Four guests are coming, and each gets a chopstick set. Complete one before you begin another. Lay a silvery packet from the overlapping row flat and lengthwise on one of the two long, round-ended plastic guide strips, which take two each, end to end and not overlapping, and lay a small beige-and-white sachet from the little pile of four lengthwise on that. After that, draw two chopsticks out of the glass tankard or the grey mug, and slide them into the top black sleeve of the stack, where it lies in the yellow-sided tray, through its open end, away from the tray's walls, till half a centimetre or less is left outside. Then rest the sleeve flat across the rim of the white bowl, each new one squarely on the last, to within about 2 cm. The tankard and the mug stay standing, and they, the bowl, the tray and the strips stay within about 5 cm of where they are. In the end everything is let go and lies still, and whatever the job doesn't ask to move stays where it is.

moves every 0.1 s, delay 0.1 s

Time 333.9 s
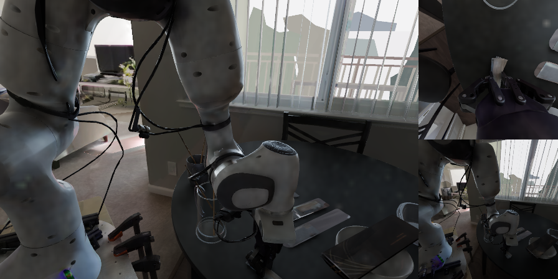C523 R535640361500600500575500567030e471482352

R499500501500501500487
R499493500500501500471
R499486500500501500471
R511476503500500500471
R522466507
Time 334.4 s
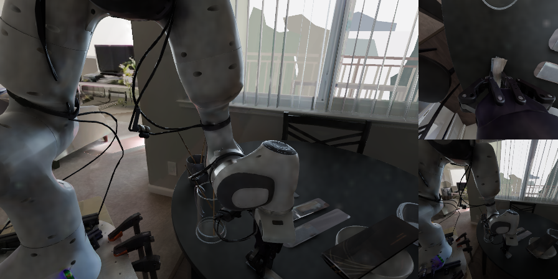C523 R535640361501600500575500566030e470482352

R534471511
R540480514
R543491516
R530499513501501503490
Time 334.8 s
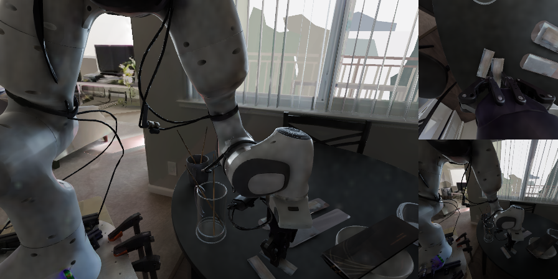C523 R545633363503600499574498567030e469481352

R527504514501495503490
R525506515501488503490
R524503516500481503490
R523501516500476503490
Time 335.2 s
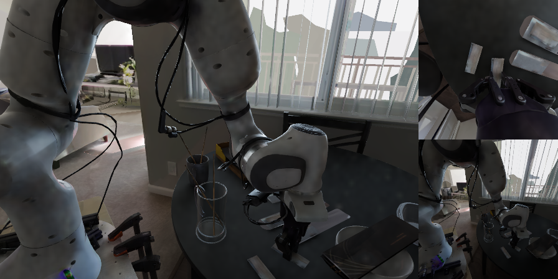C523 R554633368503600500571498571030e473484353

R520499515500474503490
R518498515500472503490
R516497515500472503490
R516496515501472503490
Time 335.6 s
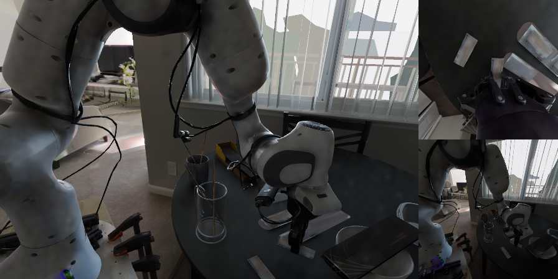C523 R560633373503600499551500586030e476487354

R514495515501472503490
R513494516501472503490
R512493516500471503490
R511492517500471503490
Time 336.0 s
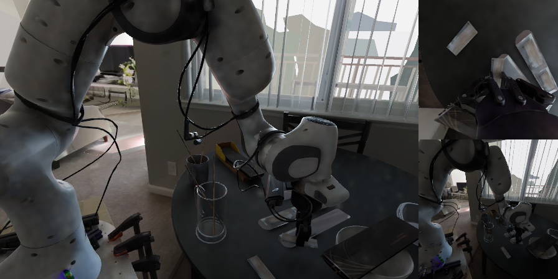C523 R563632379502600499527500596030e478489354

R510492518500471503490
R510493518501472503490
R510494518501472503490
R511496517501472502490e507508500
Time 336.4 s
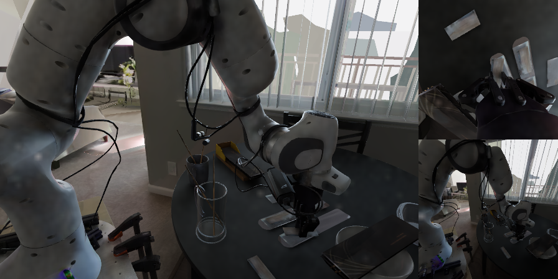C523 R566630385502600499500501600030e479491354

R511499517500471502490e509510501
R510502517500471502490
R508508515500473503490
R506512511500476503490
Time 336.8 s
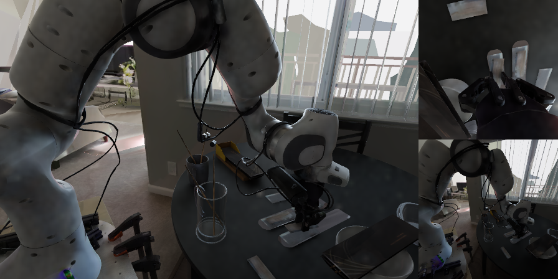C523 R569630390503600500473501596030e481493354

R505513507500481503490
R504512503500487502490
R503510501500492502490
R503508500500495502490
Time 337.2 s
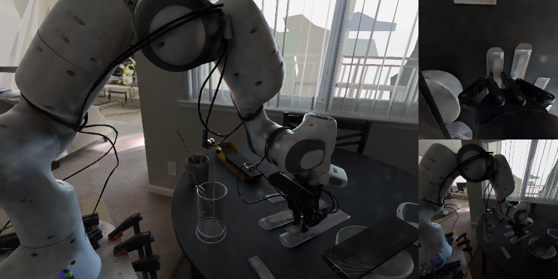C523 R569635393502600499458501591030e484497355

R503507500501496501490
R503507500501497501490
R503506500501497501490
R504503500
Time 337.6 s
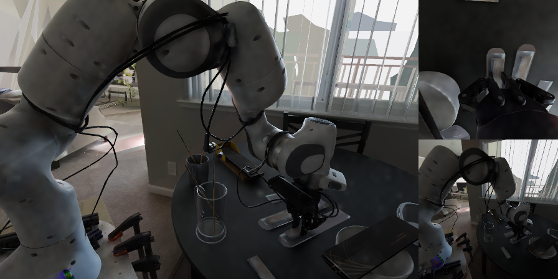C523 R569638393501600499457501590030e485499355

R505500500
R505498500
R505497500
R503498500
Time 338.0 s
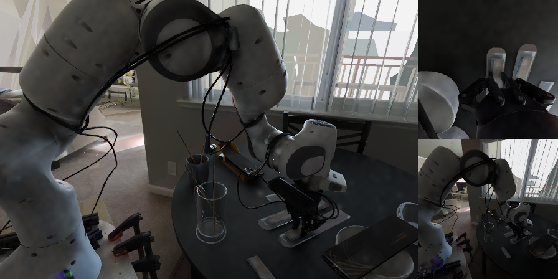C523 R569639393501600499456501590030e486500355

hold
hold
hold
hold
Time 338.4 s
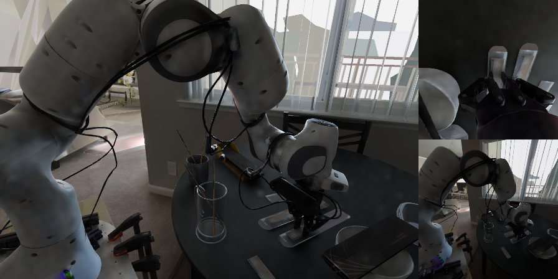C523 R570638393501600499454501589030e486500355

hold
hold
hold
hold
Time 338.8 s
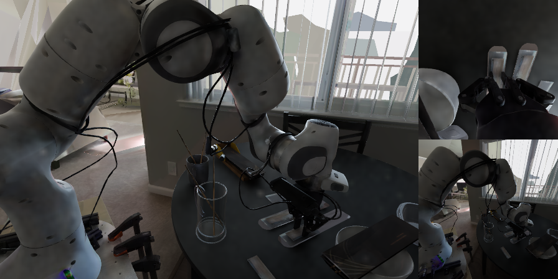C523 R570638393501600500454500589030e486500354

hold
hold
R500499500500501500514
R500499500500501500513
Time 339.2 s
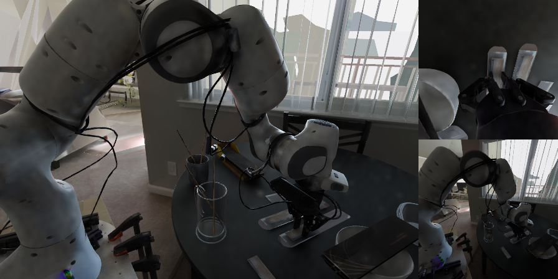C523 R570638393500600500454500589030e486500354

R500492500500501500513
R500486500500500500506
R494472505498507499500
R487460510497513497500
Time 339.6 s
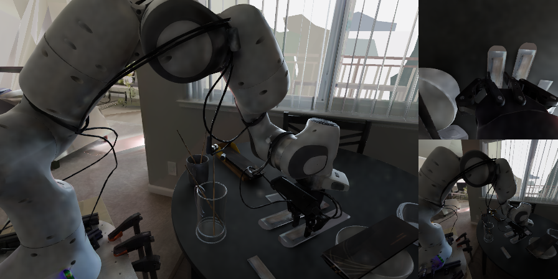C523 R571637393500600500455500589043e485499355

R477452518495520496500
R466448525493524495500
R457449528492526494500
R454451528492528493500
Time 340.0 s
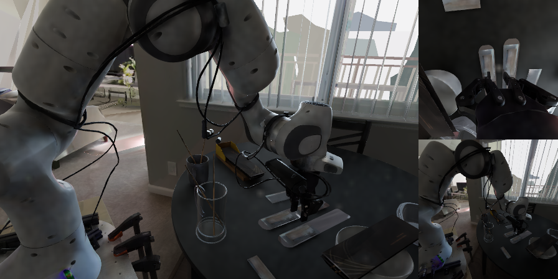C523 R568626400503600497471503596043e480492358

R452454526492528492500
R453456523493528491500
R454458522493528490500
R456458521493528489500
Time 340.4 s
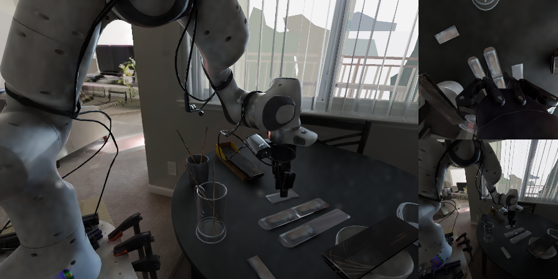C523 R556614412507599491497509600043e468483366

R457459521494528488500
R457460522494527488500
R458461523495527487500
R458461523495527487500
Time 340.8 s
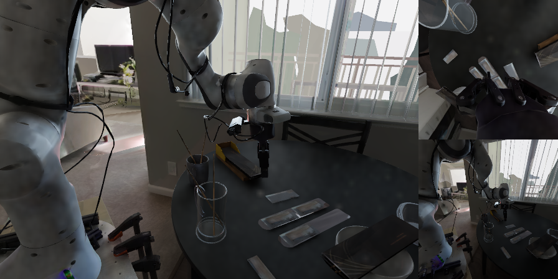C523 R544604422512598484524513596043e457476370

R459462524496527486500
R460463524496527486500
R461463525497526485500
R462464527497526485500
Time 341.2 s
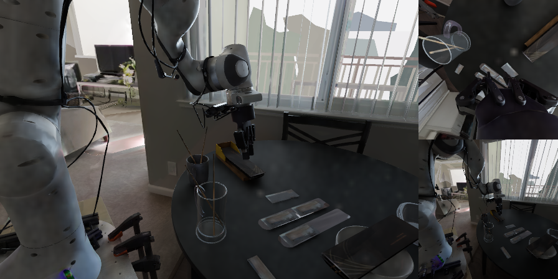C523 R531593432517596477550512586043e448472372

R465466526498524485500
R469468526498523485500
R478473521499519487500
R480474521499518487500
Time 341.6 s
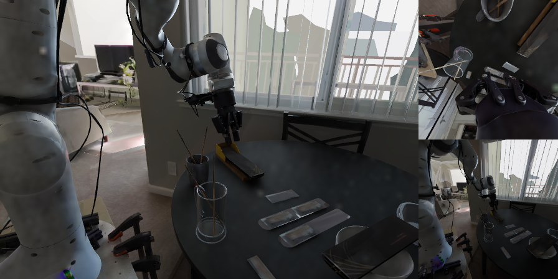C523 R519584441521593471569507572043e441470374

R482476520500517487500
R483477519500516488500
R488483514500511490500
R491485511500510491500
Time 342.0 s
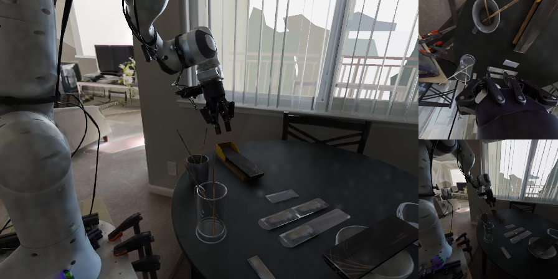C523 R512578448524591467580500560043e439470375

R494487509500509491500
R494487509500508492500
R495488509499507492500
R496490509499506493500
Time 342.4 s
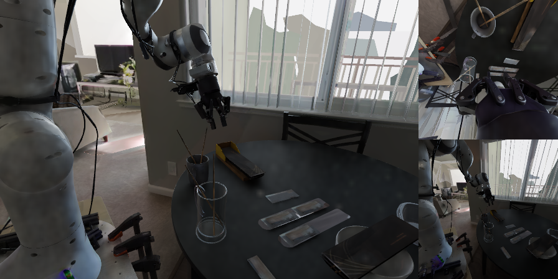C523 R508575451526590465585496553043e437470376

R497492508500506493500
R498494508500505494500
R499494508500505494500
R499494508500505494500
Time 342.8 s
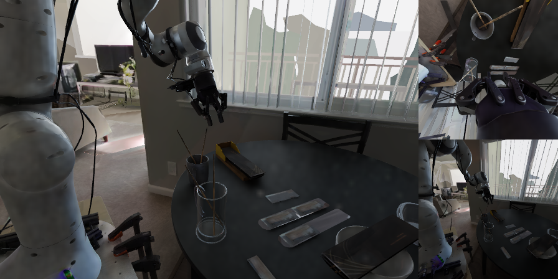C523 R506573452527589464587493549043e437470377

R501496507500504495500
R502498506500502495500
R504500504499501496500
R504500503499501496500
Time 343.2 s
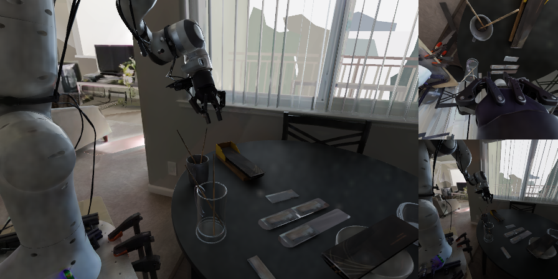C523 R505571454528589463588492546043e436470377

R504500503499501496500
R504500503500501496500
R503500503
R502500502
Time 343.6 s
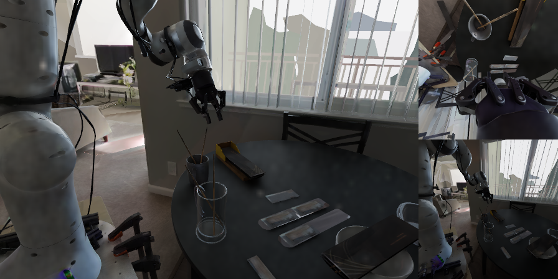C523 R505572454529588462588490546043e436470378

R502500501
hold
hold
hold
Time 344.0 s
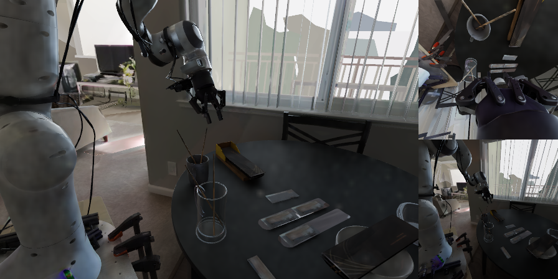C523 R505572454530587462588489546043e436470378

hold
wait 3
R497502507498492502500
R494503513497484503500
R491505519495477503500
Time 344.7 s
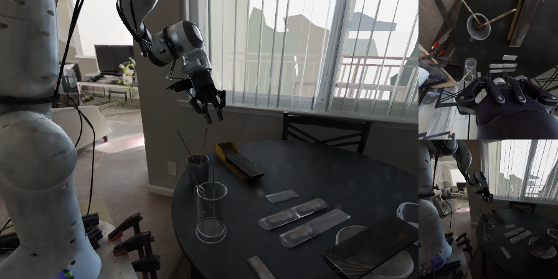C523 R505572455531587462587489548043e436471378

R490507522494474503500
R489508523493472504500
R490509522493472504500
R490509522492472504500
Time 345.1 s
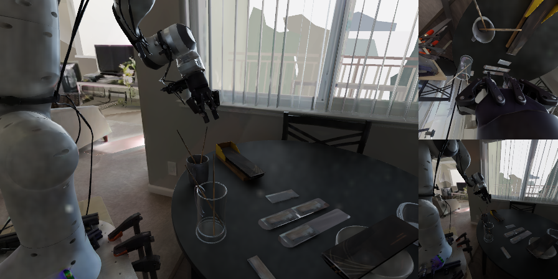C523 R502573461538586465574495567043e436471380

R491509521492472504500
R490509521491472503500
R490509522490472503500
R490509522490472503500
